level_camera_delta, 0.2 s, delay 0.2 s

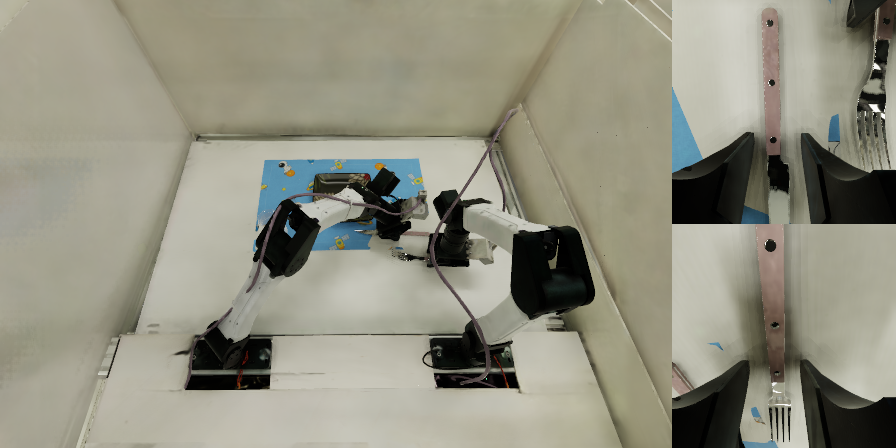R 288 836 371, 12 99 -3, -14 -1 -99, 42. L 192 834 459, 71 70 -6, -6 -2 -100, 42. Camera 853, 0 86 50, 100 0 0

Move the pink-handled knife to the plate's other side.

R500500500500500500501 L500503504502498501501
